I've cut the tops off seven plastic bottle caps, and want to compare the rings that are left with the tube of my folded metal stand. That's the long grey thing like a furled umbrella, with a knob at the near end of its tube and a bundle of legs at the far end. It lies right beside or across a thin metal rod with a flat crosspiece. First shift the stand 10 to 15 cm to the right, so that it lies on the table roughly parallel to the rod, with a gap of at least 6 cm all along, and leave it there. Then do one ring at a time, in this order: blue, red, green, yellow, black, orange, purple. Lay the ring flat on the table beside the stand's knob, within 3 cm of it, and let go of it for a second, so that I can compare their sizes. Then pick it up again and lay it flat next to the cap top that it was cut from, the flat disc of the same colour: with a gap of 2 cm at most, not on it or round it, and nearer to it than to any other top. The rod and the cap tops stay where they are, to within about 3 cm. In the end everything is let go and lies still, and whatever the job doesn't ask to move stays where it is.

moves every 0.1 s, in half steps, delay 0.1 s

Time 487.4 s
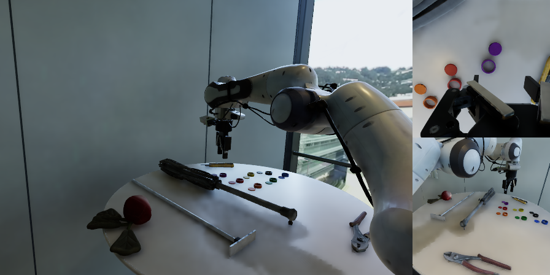C509 R520561503500600502476498597083e565505391

R502490492
R502502492
R502504490494498499500
R502502490494498499500
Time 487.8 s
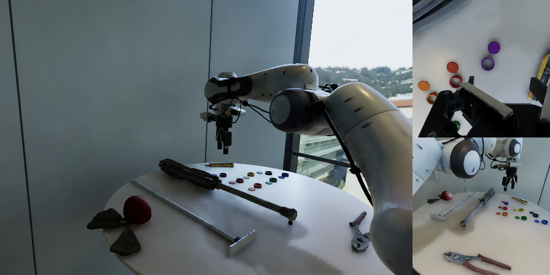C509 R520560503500600502476498597087e565506392

R502500490
R501498494
R500498496
hold
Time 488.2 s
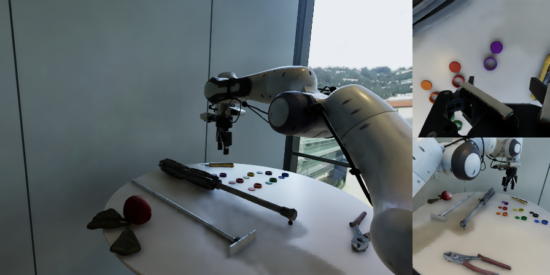C509 R520560502501600500476500597087e564507392

hold
hold
hold
hold
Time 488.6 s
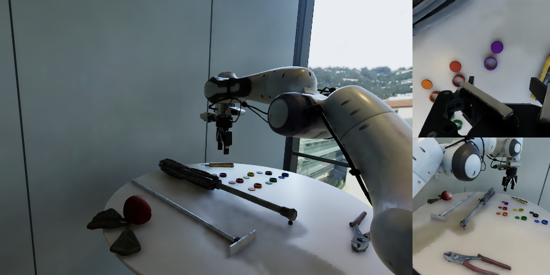C509 R520560502501600500475500597087e564508392

hold
hold
hold
hold
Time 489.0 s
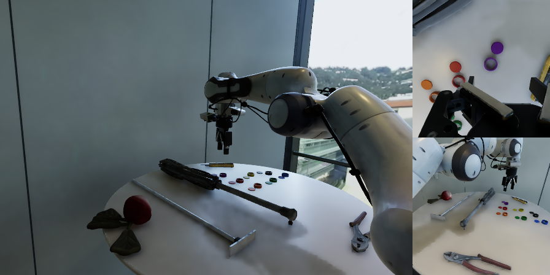C509 R520560502500600500475500597087e564508392

hold
hold
hold
hold
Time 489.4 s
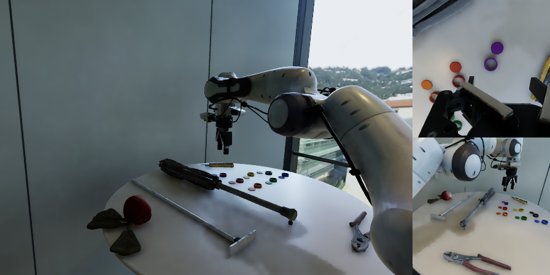C509 R520560502500600500475500597087e564508392

hold
hold
hold
hold
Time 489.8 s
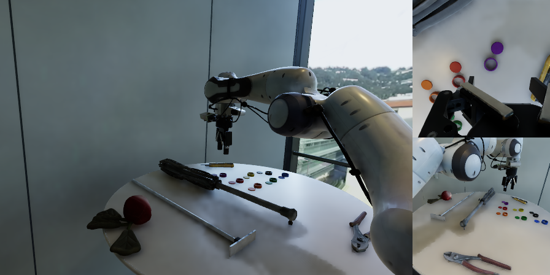C509 R520560502500600500475500597087e564508392

hold
hold
hold
hold
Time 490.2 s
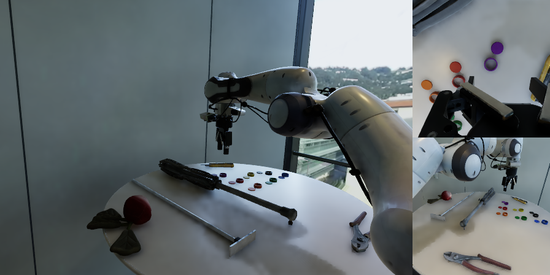C509 R520560502500600500475500597087e564508392

done
